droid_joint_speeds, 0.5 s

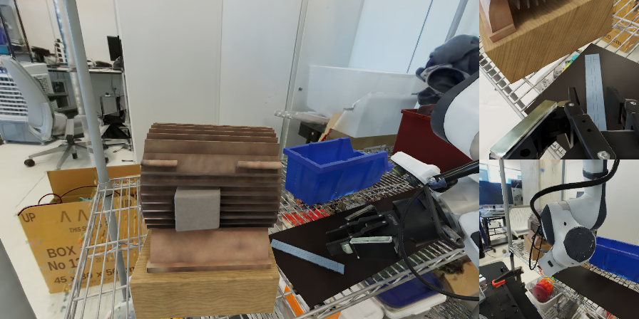R joints -21 39 22 -129 103 142 26, 531 150 62, 38 73 -57, 80 -57 -19, 36. Camera 267 423 365, 87 -27 -42, -26 -96 7

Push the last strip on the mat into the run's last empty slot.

[-0.03, 0.10, -0.03, -0.05, 0.42, -0.07, -0.56, 0.60]
